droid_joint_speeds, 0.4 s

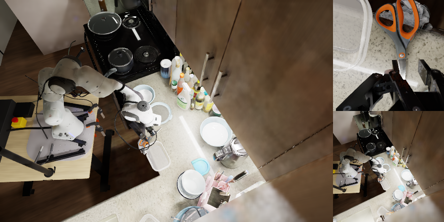R joints 11 19 -21 -126 9 147 -52, 559 -112 66, 4 -7 -100, -60 79 -8, 36. Camera 629 -678 1432, 3 47 -88, 100 -7 0

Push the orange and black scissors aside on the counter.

[-0.06, 0.16, 0.07, 0.03, 0.09, 0.13, -0.07, 0.60]
